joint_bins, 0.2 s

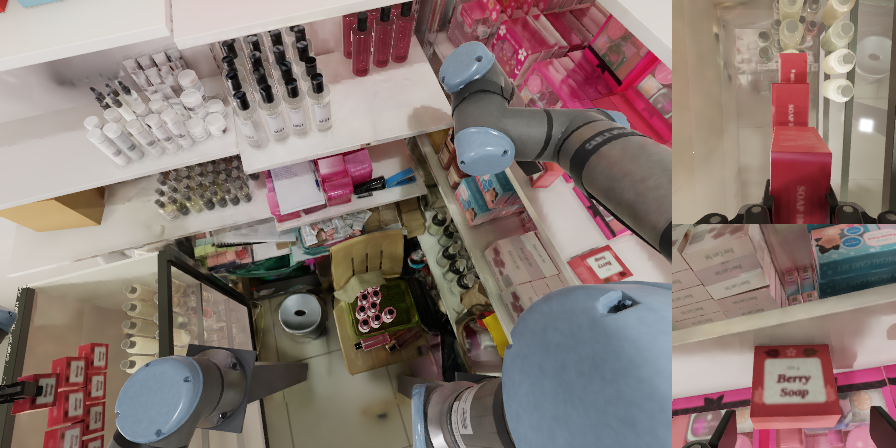R joints 91 -80 111 -125 -135 -95, 521 -354 381, 6 -70 -71, 100 8 0, 88. L joints 168 -88 136 -139 -90 58, -52 701 207, 0 0 -100, 34 -94 0, 33. Camera 77 2 937, 41 8 -91, 10 -99 -5

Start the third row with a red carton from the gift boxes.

122 132 134 111 129 117 255 128 130 129 125 128 128 0
